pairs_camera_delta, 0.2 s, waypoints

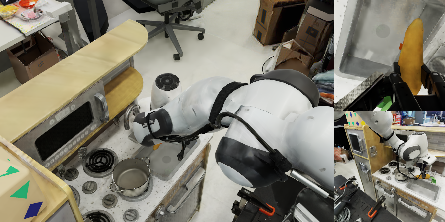R -23 83 1173, -7 49 87, -98 -21 4, 32. Camera 1045, 0 -72 -70

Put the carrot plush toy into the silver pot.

position x=-15 y=+5 z=-68 rotation rx=+5.9 ry=+2.5 rz=-3.1 grip=-32
